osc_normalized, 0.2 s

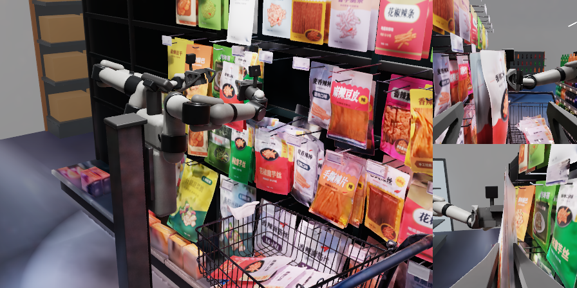R 341 -129 1329, 11 97 23, 99 -11 -1, 13. L 333 74 1328, 3 -93 35, -100 -3 0, 81. Base. Camera -880 -1604 1768, 57 75 -34, 80 -60 0

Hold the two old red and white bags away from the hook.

[-0.027, 0.189, -0.009, 0.006, -0.003, 0.079, 1.00, 0.025, -0.040, -0.045, -0.032, 0.009, -0.077, -0.78, 0.000, 0.000, 0.000]
